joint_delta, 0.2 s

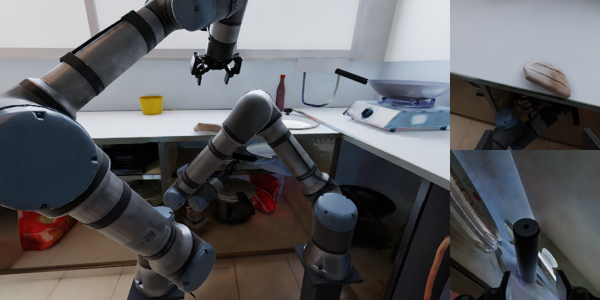R joints -18 -130 -100 -160 24 148, 479 -33 468, 75 -63 21, -46 -28 84, 49. L joints -136 -58 -89 -101 124 -54, 203 90 882, 62 16 -76, 25 -97 0, 88. Camera -554 122 935, 93 -9 -35, -10 -100 0

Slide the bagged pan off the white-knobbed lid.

R493485519479503514501
